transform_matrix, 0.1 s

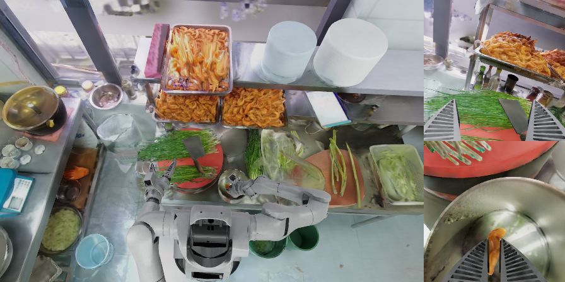R 331 -119 56, 27 26 -93, 70 -71 1, 18. L 355 251 371, 93 -3 -38, 9 -95 30, 119. Camera -145 6 1602, 46 0 -89, 4 -100 2
right matrix: 0.656 0.705 0.272 0.331 0.656 -0.709 0.257 -0.119 0.374 0.010 -0.928 0.056; gripper: 0.018
left matrix: 0.365 0.092 0.926 0.355 0.309 -0.951 -0.027 0.251 0.878 0.296 -0.376 0.371; gripper: 0.119

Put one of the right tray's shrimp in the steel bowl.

right matrix: 0.655 0.707 0.268 0.326 0.658 -0.707 0.257 -0.118 0.372 0.008 -0.928 0.047
